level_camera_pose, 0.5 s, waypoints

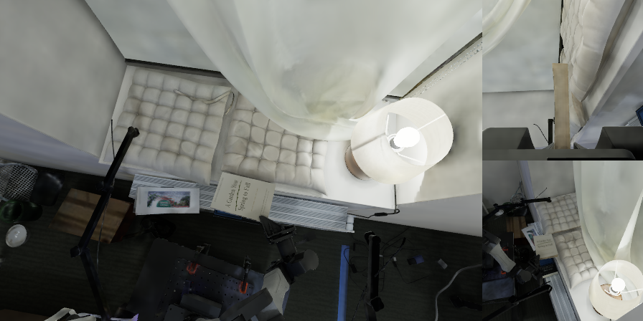R 71 927 14, -34 12 93, 6 99 -11, 21. Camera 1046, 0 97 24, 100 0 0
R518732253466512593506599489021

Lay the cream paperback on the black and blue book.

R515747247456508590499600490000
